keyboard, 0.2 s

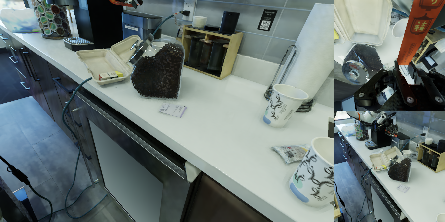R -122 28 811, 68 70 -22, 63 -42 65, 27. Camera 303, 5 57 82, 100 -8 0

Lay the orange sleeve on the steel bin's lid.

> d11 f3 w25 l1 x10
